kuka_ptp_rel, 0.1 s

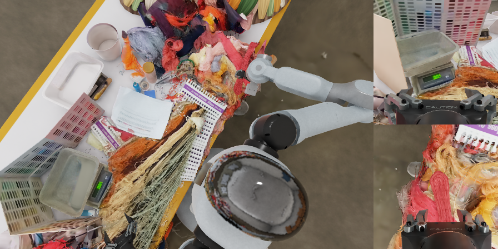R joints -133 42 77 126 -48 7 -63, 165 -530 106, 18 -26 -95, 95 28 10, 59. L joints 134 -52 -71 -135 -46 16 10, 297 329 203, 78 -22 -58, -26 -96 2, 101. Camera 134 46 1265, 12 -19 -97, -85 -53 0

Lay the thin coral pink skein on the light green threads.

R: PTP_REL {A1 0.59, A2 -0.57, A3 -1.29, A4 -1.14, A5 -0.37, A6 -0.36, A7 0.87}
R: GRIP(58.3)
